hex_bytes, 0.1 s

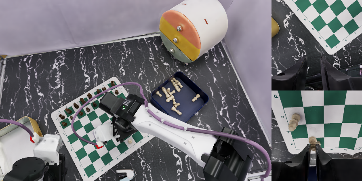R -17 691 140, -17 98 -11, -51 1 86, 10. L -231 600 -2, 4 82 57, 100 0 -8, 24. Camera 754, 0 92 40, 100 0 0

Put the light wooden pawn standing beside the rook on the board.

800800800800800800FFF800800800800800800B8C
